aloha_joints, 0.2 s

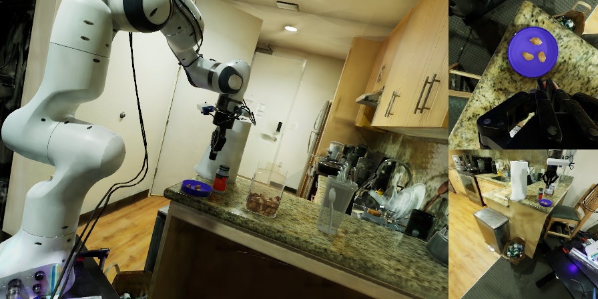R joints 41 -2 -30 -115 0 112 40, 529 104 141, -3 1 -100, 51 86 -1, 9. Camera -205 -668 351, 70 69 -16, 71 -66 26
[0.710, -0.027, -0.523, -2.002, 0.009, 1.948, 0.703, 0.10]

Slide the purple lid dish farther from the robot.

[0.720, -0.116, -0.511, -2.166, -0.055, 2.058, 0.563, 0.10]
